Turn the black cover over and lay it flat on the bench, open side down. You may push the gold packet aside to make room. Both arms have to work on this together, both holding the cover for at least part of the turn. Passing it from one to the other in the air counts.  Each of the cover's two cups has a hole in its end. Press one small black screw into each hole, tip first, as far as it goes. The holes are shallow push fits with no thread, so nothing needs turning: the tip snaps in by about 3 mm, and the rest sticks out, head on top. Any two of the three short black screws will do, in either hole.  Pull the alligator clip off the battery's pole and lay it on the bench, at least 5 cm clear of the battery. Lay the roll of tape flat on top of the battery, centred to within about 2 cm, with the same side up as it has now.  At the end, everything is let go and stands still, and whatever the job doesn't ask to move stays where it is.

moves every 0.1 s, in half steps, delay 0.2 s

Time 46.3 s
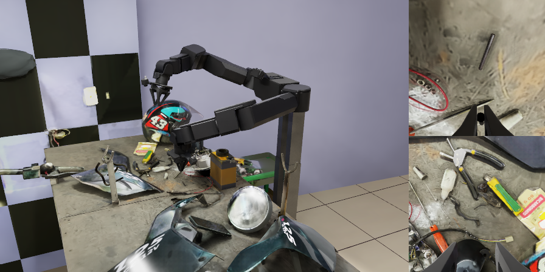C521 R446626685479596482433500574031e492573763 L477682635499598521421512440006e545606613

L583414568559488477496
L580418563559488474496e555476467
L576420560558488472496e553480471
L573424548553488468496
L572424546557490466496
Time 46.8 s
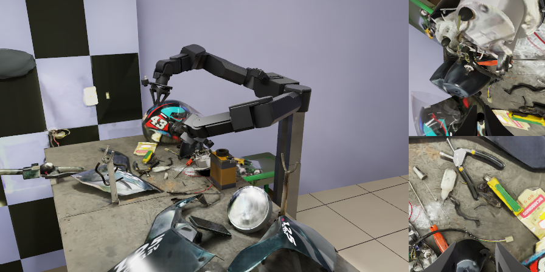C521 R446626685479596482433500574031e492573763 L493658652509570570437559449006e558601603

L563426543554492466496
L558424543555494463496
L552424540555494460496
L549430535555496460496
L539436532554496458496
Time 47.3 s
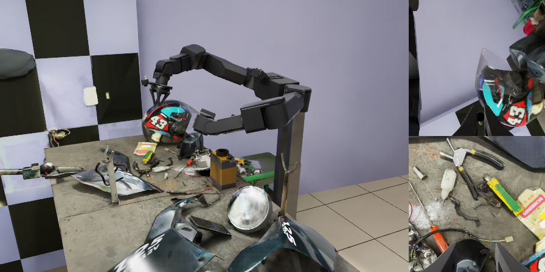C521 R446626685479596482433500574031e492573763 L506636664514521597467593484006e568600598

L531436530553498457496
L523440528550498456496
L513444527549498454496
L503452527548498453496
L492458529546496449496
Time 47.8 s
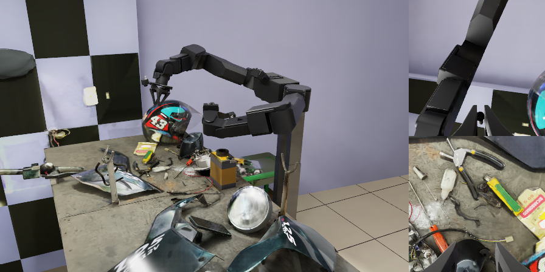C521 R446626685479596482433500574031e492573763 L510617670505468595506595532006e573604595

L478472536542494447496
L469480544541494445496
L457500556536494444496
L450510567530494443496
L441528568523490440496
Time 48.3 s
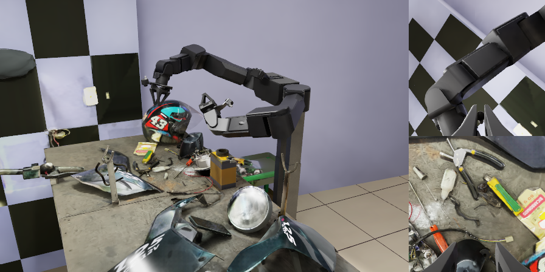C521 R446626685479596482433500574031e492573763 L500609675469439573538562568006e570608595

L440542566519488440496
L443562567515486438496
L450572567508486438496
L465584565504488436496
L475588561502488440496
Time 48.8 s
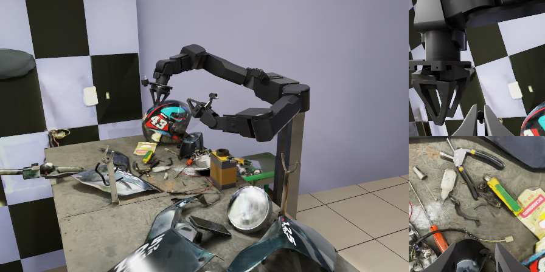C521 R446626685479596482433500574031e492573763 L480621686425459552547523585006e557614602

L494600558500488436496
L509606558499490435496
L537604557497496436496
L553604554497500436496
L566584548499504446496e479534523
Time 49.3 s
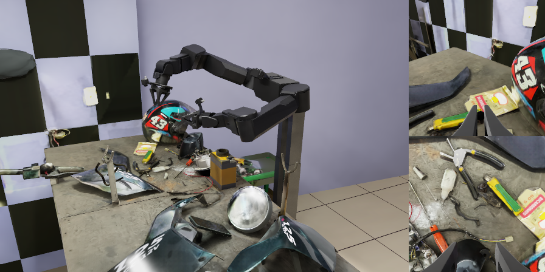C521 R446626685479596482433500574031e492573763 L474647695408513536537498593006e544618612

L567564542503506456496e488534515
L555540534505508471496
L538520526504508483496
L521506518503504493496
L514502515
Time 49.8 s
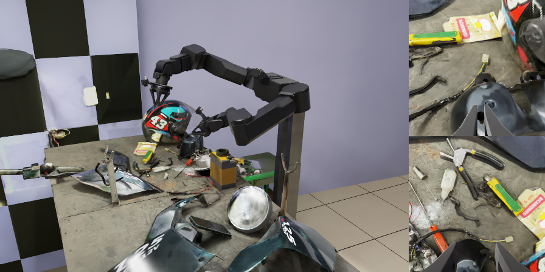C521 R446626685479596482433500574031e492573763 L486666702420549536533485593006e540623616

L510500515
L510500515
L510500515
L510500515
L508502512
L505502504
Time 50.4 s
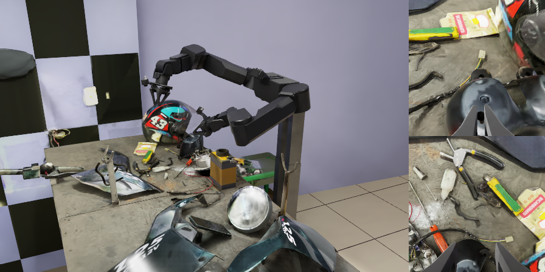C521 R446626685479596482433500574031e492573763 L488666702421550536533484593006e540623616

hold
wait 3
L494504502
L486506504497500499496
L469516510496500500496
L455520515494500502496
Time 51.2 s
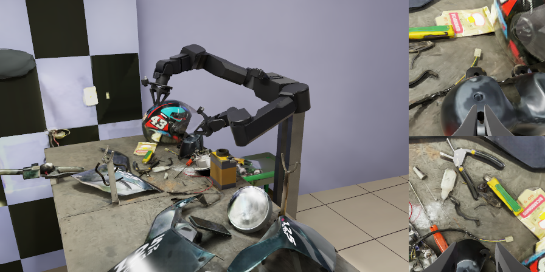C521 R446626685479596482433500574031e492573763 L489666704422550538534483592006e539624617

L452522507492498503496
L456518502492498503496
L468512499
L476506499
L483500496
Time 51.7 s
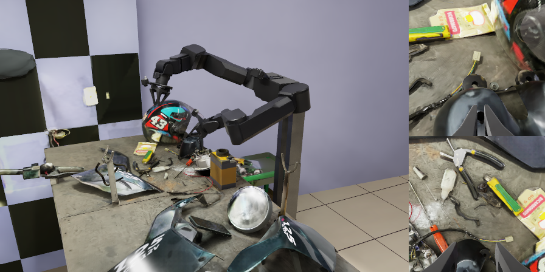C521 R446626685479596482433500574031e492573763 L482671708423552537535485592006e535624622

L488500493
L490500492
L491500494
L491500494
L491500494
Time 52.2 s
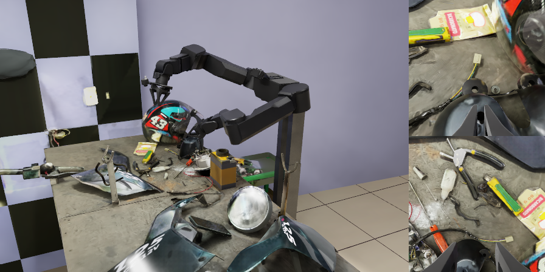C521 R446626685479596482433500574031e492573763 L480671708423552537535485593006e534625623

L492498495
L495496496
L497496499
hold
hold
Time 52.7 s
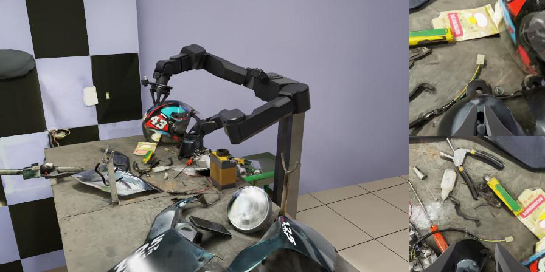C521 R446626685479596482433500574031e492573763 L479672708422552536534487593006e534624623

hold
L497500499
L497502499
L500508500
L502512503
L505518504
L505518504
L508524505
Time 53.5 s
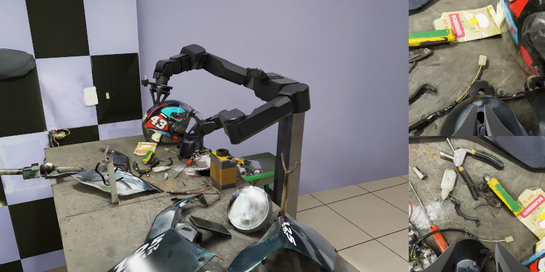C521 R446626685479596482433500574031e492573763 L479672707422551536534488593006e534624623

L509524506
L510528505
L512532504
L512536504500500493496
L515540505500502493496
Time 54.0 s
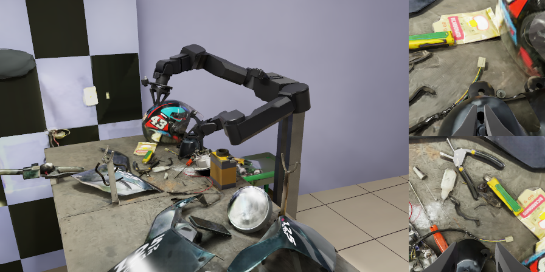C521 R446626685479596482433500574031e492573763 L479673708421549536535488593006e534626624

L514540503500500493496
L513536501500500493496
L514538503500500493496
L515542502499500491496
L515542502499500491496
